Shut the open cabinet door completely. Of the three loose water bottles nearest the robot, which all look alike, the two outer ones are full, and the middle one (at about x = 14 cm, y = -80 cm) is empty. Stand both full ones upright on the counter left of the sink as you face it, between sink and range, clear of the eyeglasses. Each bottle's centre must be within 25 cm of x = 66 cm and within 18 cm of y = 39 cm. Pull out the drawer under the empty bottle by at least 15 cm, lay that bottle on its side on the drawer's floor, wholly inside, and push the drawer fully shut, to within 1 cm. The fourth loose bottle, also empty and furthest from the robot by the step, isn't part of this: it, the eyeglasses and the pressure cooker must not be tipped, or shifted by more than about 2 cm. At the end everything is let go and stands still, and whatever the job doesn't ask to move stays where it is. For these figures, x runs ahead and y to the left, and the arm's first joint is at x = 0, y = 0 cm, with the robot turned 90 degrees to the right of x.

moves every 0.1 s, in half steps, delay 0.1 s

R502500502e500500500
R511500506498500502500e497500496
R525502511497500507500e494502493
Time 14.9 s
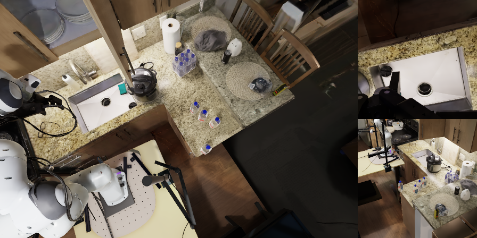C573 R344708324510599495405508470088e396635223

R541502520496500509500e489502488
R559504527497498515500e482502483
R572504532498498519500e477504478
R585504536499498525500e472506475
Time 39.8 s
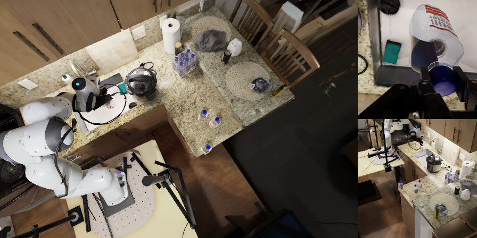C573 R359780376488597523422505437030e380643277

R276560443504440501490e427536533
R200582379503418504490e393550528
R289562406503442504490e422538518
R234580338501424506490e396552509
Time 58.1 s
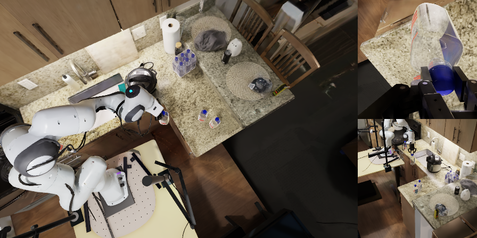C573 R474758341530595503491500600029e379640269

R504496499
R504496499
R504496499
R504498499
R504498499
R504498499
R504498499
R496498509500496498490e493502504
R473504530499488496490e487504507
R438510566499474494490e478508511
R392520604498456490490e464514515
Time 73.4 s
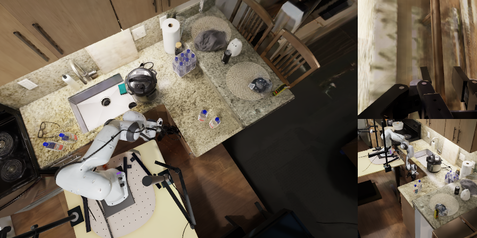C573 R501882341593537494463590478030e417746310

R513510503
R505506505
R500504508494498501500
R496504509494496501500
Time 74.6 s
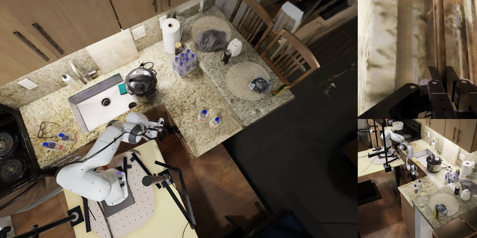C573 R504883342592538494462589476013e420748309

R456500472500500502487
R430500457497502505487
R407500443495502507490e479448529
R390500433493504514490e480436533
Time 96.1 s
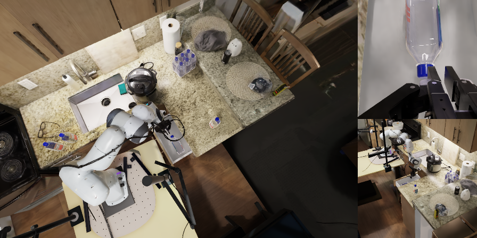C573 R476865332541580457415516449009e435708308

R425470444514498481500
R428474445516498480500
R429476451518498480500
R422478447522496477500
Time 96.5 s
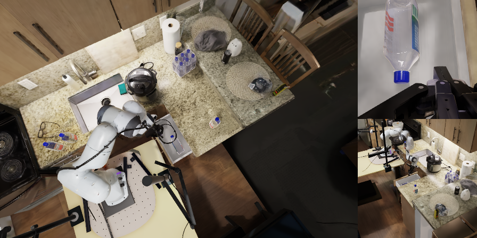C573 R464864323551577461418529450000e426703312

R432480457517496482500
R428484456517496482500
R428490457518498480500
R425494452521498475500
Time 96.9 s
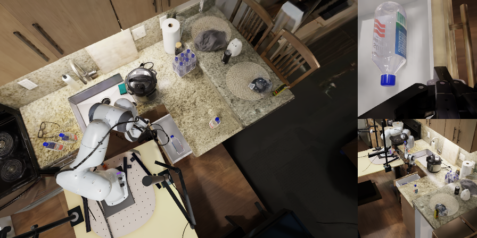C573 R454864317560573467422541452000e416702316

R443494461516498480500
R452518465516496476500
R461542469517496474500
R463562469521496471500
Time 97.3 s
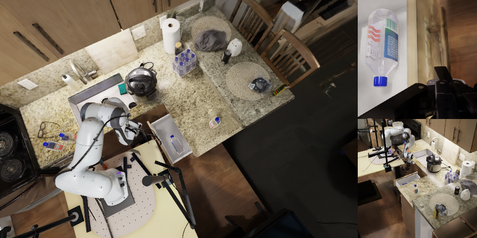C573 R445865311567569472428553456000e405704319

R473586477519496474500
R482600489520496476500
R490610500518496478500
R495592505515496483500
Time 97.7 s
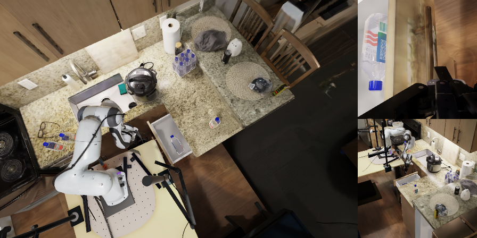C573 R441875307576561477436566461000e396717321

R519580521512496487500
R540566535510498490500
R547552539509500492500
R562534545507500494500
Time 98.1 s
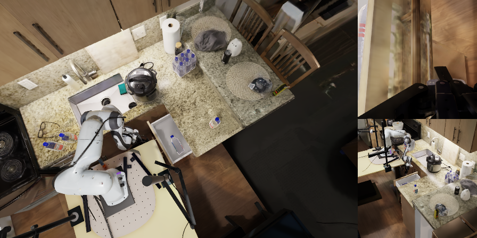C573 R444885309581556482442573463000e394730320

R572520544
R576510544
R590502553
R598496560
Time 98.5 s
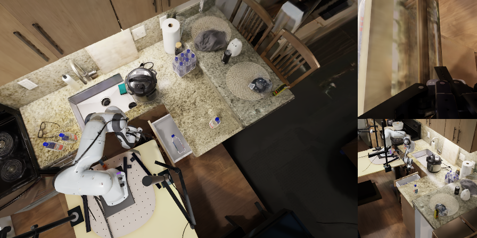C573 R452888315582554482443575466000e397735319

R600496561
R600494561
R600492561
R598492560e562506485
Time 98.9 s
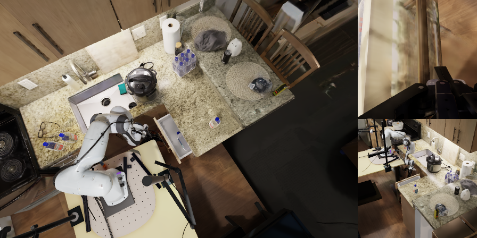C573 R464888322582555482443575466000e403736318

R598490560e564508483
R602490561
R603488563
R605488564
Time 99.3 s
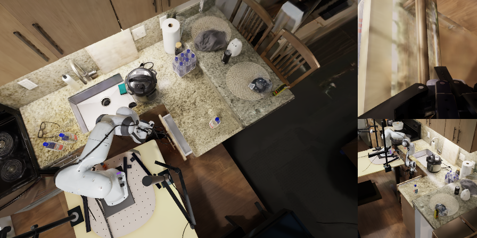C573 R476888329581555481442574466000e410738316

R603488563
R589488555500494498500
R580490551
R570492545
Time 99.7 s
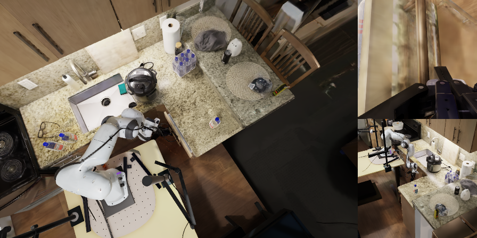C573 R487888336581555481442574466000e416740313

R561494541
R550494533
R545494530e529512484
R540494527e529510484
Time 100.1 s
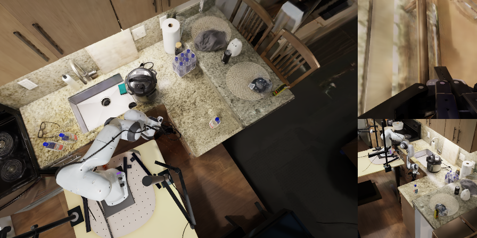C573 R493887339582555482443574465000e419743311

R538494527
R536494525
R536494525
R535494523
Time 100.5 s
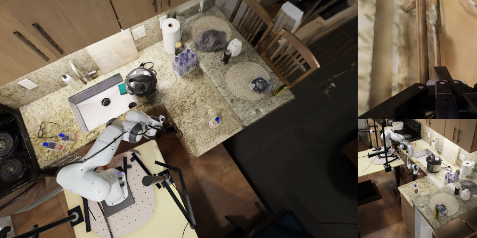C573 R496887341581555481442574466000e421744310

R531494522
R526494519
R522494516
R517494513
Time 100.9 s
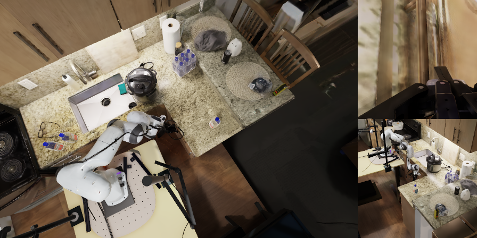C573 R498887343581555482442574465000e422745309

R515494511
R515494511
R510494510
R508494509
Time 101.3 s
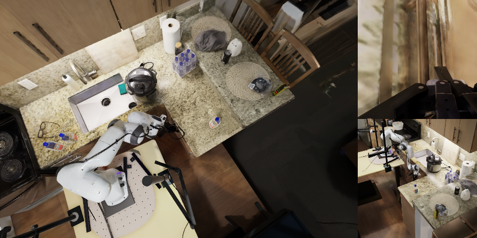C573 R499888343581555482442574465000e423746308

R507492507
R507492507
R507492507
R507492507
R507492507
R507492507
R507492507
R507492507
R507492507
R482488491
R456486476
R428458466502500498540
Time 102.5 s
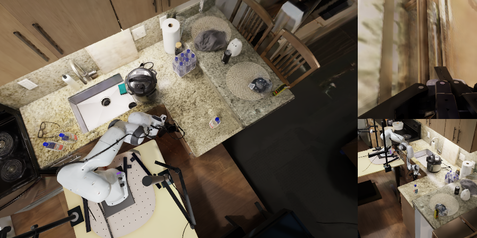C573 R500888344582555483443574464000e423745308

R397428456502502500540
R389390457500502502540
R410398461500504502540
R416380458499504504540
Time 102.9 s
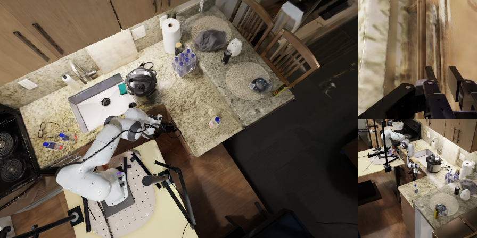C573 R492881344584553485446576464025e420737313

R420378449499506506540
R419372445497508507540
R429402443497508507540
R439436443499508506531
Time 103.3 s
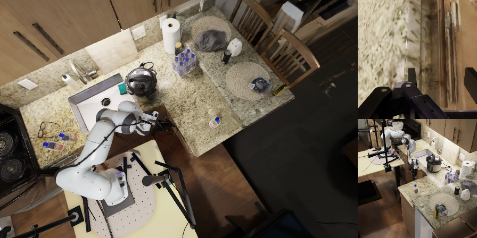C573 R486865346584552486446576463061e416721317

R449468441499508506522
R457490441499508506513
R462500444499506506500
R464502452499506506500
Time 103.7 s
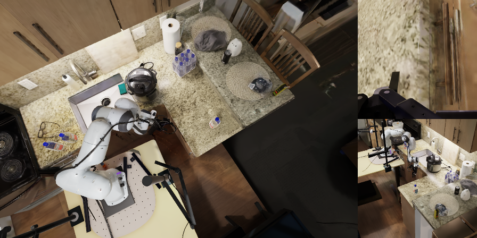C573 R483859344583553485446576464088e415712318

R467502458499506504500
R473502467499504504500
R482502473
R492504481
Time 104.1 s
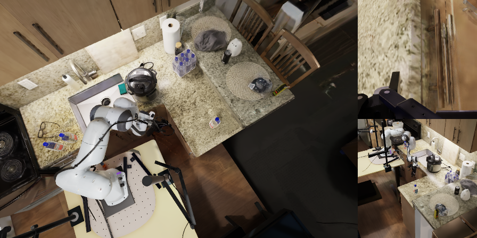C573 R480859340583554484445575465088e414711318

R498504488
R504504497
R504504501
R506504501
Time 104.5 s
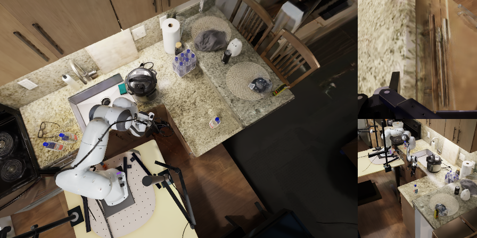C573 R478859338582554483443575465088e413710318

R507504503
R505504503
R503504504
R503504504
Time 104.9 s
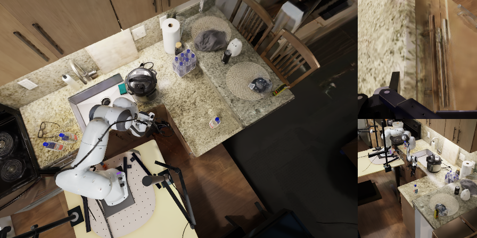C573 R479859338582555483443575465088e414709318

R503504504
R503504504
R500504502
R500504502
R500504500
R500504500
R500504500
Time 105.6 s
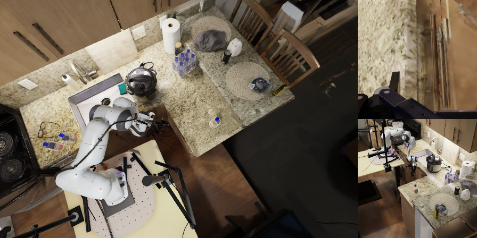C573 R479859339582555483443574465088e414710318

R500506500
R500504500
R500504500
hold
hold
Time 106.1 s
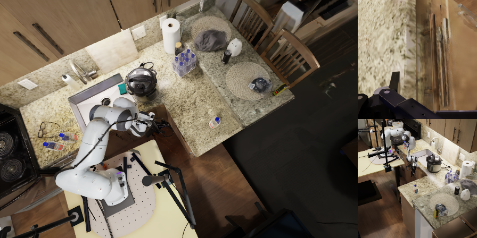C573 R479859339582555483443574465088e414710318

hold
hold
hold
hold
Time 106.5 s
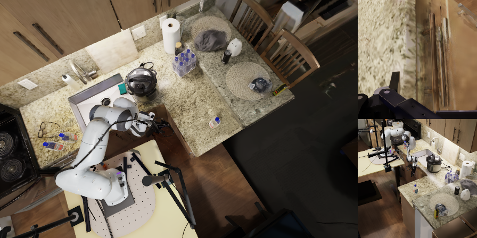C573 R479859339582555483443574465088e414710318

hold
hold
hold
hold
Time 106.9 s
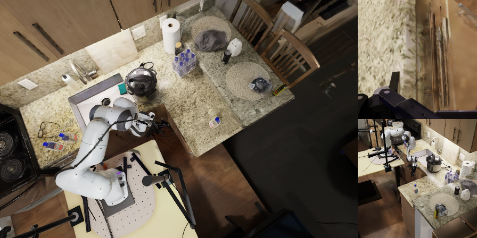C573 R479859339582555483443574465088e414710318

done
